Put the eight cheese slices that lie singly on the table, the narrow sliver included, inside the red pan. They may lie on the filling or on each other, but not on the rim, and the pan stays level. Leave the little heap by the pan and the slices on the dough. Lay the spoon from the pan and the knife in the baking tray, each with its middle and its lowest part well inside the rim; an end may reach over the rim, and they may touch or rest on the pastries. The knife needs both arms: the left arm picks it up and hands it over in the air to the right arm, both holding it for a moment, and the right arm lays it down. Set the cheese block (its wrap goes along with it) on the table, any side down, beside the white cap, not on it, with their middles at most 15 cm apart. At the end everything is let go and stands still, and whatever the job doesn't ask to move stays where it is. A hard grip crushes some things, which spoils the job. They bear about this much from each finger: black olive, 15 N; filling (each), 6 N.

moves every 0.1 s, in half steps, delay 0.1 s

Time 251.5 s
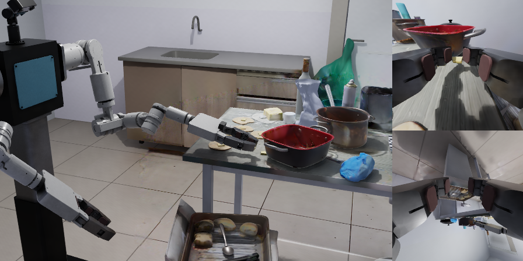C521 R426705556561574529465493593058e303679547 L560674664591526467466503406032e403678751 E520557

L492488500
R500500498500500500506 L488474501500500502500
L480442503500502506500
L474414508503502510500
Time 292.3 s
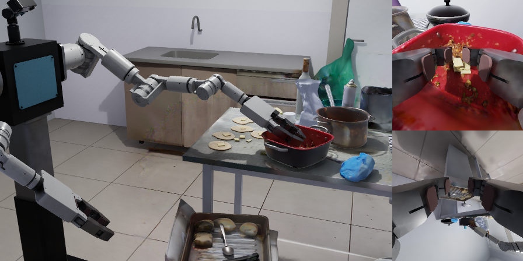C521 R425705555561574528465493594058e303679547 L609670666578548461454502411027e450630746 E520557

hold
R500500500500500500505
hold
hold
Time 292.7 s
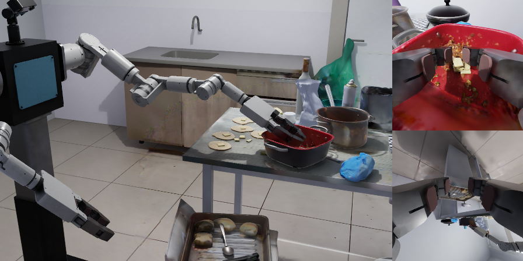C521 R425705555561574528465493594056e303679547 L609670665578548461454502411027e450630746 E520557

hold
hold
hold
hold
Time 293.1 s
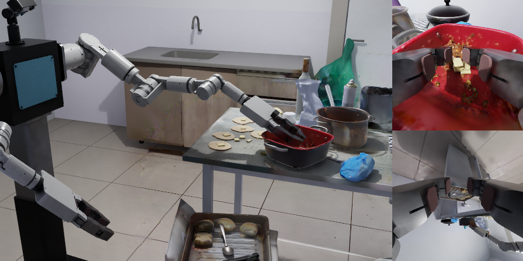C521 R425705555561574528465493594055e303679547 L609670665578548461454502411027e450630746 E520557

hold
hold
hold
R500500500500500500505
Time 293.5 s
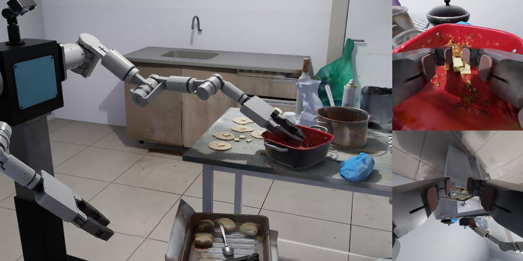C521 R425705555561574528465493594056e303679547 L609670665578548461454502411027e450630746 E520557

hold
hold
R500500498500500500507
hold
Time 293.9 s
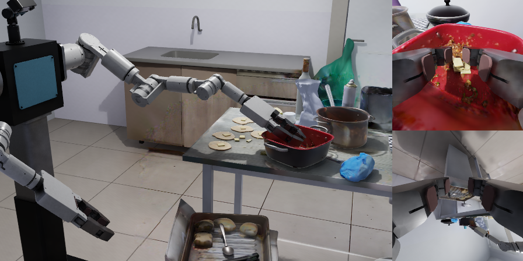C521 R425705555561574528465493594058e303679547 L609670665578548461454502411027e450630746 E520557

hold
R500500500500500500506
hold
hold
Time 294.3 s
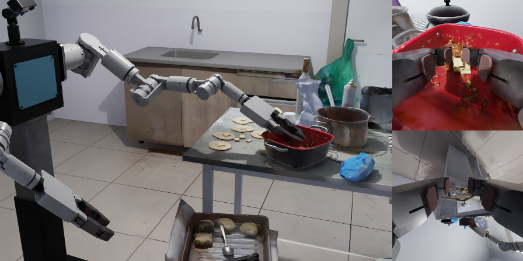C521 R425705555561574528465493594055e303679547 L609670665578548461454502411027e450630746 E520557

R500502500500500500505
hold
hold
R500500500500500500505
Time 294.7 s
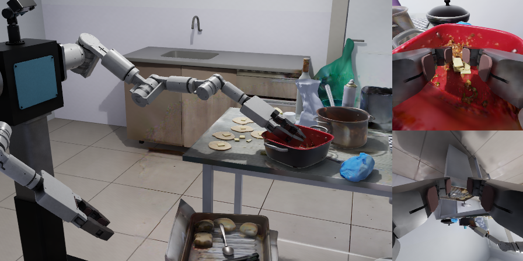C521 R425705555561574528465493594055e303679547 L609670665578548461454502411027e450630746 E520557

hold
hold
hold
hold
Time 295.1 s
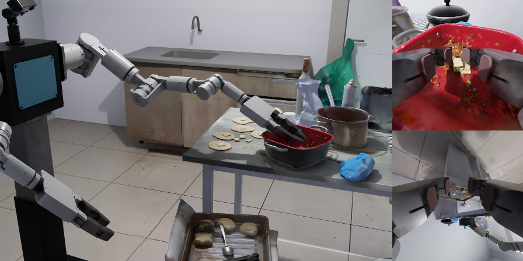C521 R425705555561574528465493594058e303679547 L609670665578548461454502411027e450630746 E520557

hold
hold
hold
hold
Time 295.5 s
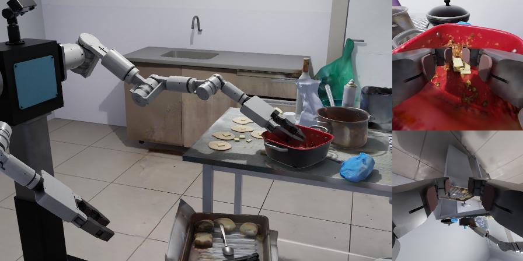C521 R425705555561574528465493594056e303679547 L609670665578548461454502411027e450630746 E520557

hold
hold
hold
hold
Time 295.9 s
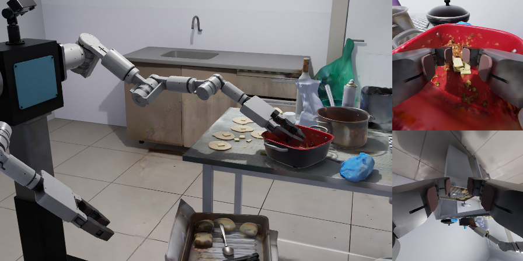C521 R425705555561574528465493594054e303679547 L609670665578548461454502411027e450630746 E520557

R500500500500500500505
hold
hold
R500500500500500500505
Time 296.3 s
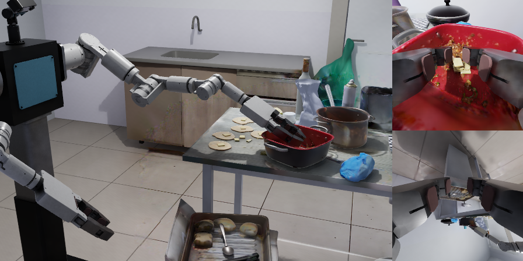C521 R425705555561574528465493594056e303679547 L609670665578548461454502411027e450630746 E520557

hold
hold
R500500500500500500506
hold
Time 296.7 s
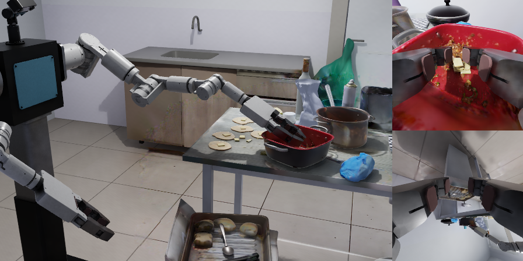C521 R425705555561574528465493594058e303679547 L609670665578548461454502411027e450630746 E520557

hold
R500500500500500500506
hold
hold
